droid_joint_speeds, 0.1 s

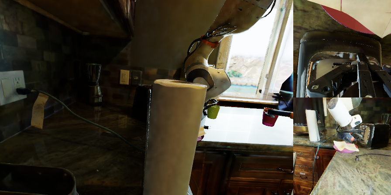R joints 38 19 -34 -132 138 158 -140, 595 29 56, 69 20 -69, -28 96 0, 0. Camera 97 552 309, 77 -59 -22, -59 -80 8

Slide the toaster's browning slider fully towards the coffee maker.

[-0.07, 0.00, 0.00, -0.01, -0.09, -0.04, 0.03, 1.00]
